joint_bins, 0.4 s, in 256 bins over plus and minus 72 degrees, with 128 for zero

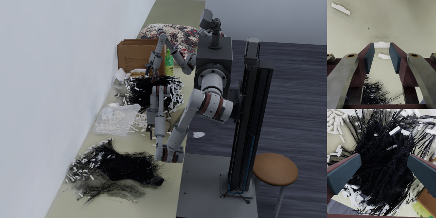R joints 127 -59 -91 -119 41 132 -19, 398 -408 169, 30 0 -96, 60 -77 19, 78. L joints -108 -98 165 -110 -17 121 -1, 295 37 39, 1 1 -100, -99 -11 -1, 28. Camera 40 1553 1288, 11 -82 -56, -99 -13 0

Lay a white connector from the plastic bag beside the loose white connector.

128 128 128 128 128 128 128 255 138 128 126 128 140 127 160 74
